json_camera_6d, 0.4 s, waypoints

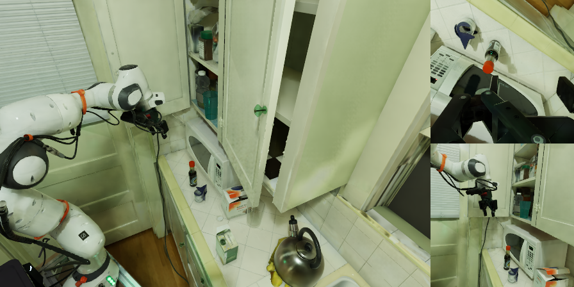R -262 -39 1093, 17 71 68, -84 -26 47, 69. Camera 1006, 1 -81 -59
{"arm": {"position": [-0.262, -0.039, 1.093], "rotation": [-0.513, 0.656, -0.554, -0.842, -0.259, 0.474], "gripper": 0.069}}

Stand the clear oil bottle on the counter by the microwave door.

{"arm": {"position": [-0.183, -0.206, 1.151], "rotation": [-0.449, 0.865, -0.225, -0.824, -0.304, 0.477], "gripper": 0.070}}
